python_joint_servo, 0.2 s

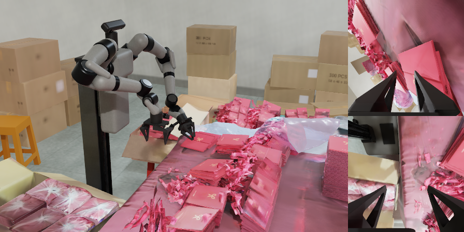R joints -53 74 -75 -141 -7 59 -56, 300 -187 160, -1 -2 -100, 100 -2 -1, 89. L joints -41 63 -91 -110 -51 24 2, 364 144 55, 66 -39 -65, -39 55 -73, 39. Camera 945 -1637 856, -34 88 -34, 93 36 0
right.servo_j([-0.925, 1.294, -1.312, -2.465, -0.118, 1.030, -0.986])
right.gripper.move(0.089)
left.servo_j([-0.711, 1.094, -1.594, -1.920, -0.882, 0.411, 0.037])
left.gripper.move(0.039)

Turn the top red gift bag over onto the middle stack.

left.servo_j([-0.678, 1.100, -1.566, -1.924, -0.897, 0.401, 0.023])
